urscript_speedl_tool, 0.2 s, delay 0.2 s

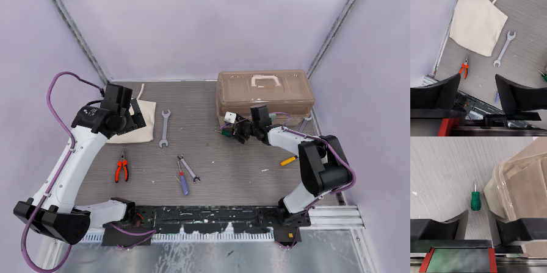R 127 801 482, -64 64 44, 32 -30 90, 52. L -301 616 393, -32 75 58, 91 5 42, 90. Camera 864, -1 87 49, 100 1 0

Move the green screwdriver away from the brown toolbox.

speedl(in_tool([-0.012, 0.005, 0.047, -0.04, 0.01, -0.04]), a=5) # right
rq_move(107) # right
speedl(in_tool([0.000, 0.000, 0.000, 0.00, 0.00, 0.00]), a=5) # left
rq_move(0) # left
